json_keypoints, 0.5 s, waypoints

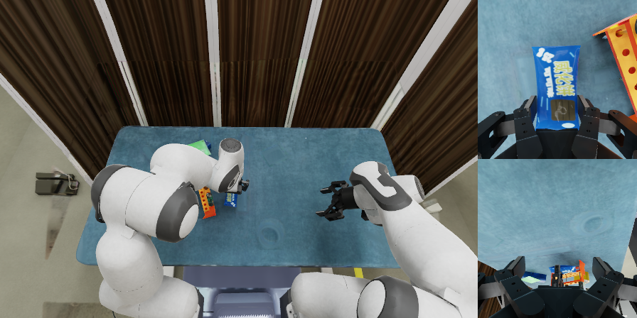R 330 -281 202, 20 61 -77, -95 31 0, 85. L 438 47 76, 0 0 -100, 13 99 0, 51. Camera -91 20 1133, 55 0 -84, 1 -100 1
{"right": {"points": [306.0, -353.8, 294.0, 380.1, -297.4, 201.9, 280.7, -264.6, 201.5]}, "left": {"points": [437.9, 46.8, 196.0, 442.1, 81.6, 76.0, 432.9, 11.6, 76.1]}}

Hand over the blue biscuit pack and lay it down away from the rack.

{"right": {"points": [305.9, -354.3, 292.8, 380.0, -297.4, 201.0, 280.3, -264.9, 200.6]}, "left": {"points": [434.8, 48.4, 202.5, 438.5, 83.5, 82.5, 429.9, 13.0, 82.5]}}
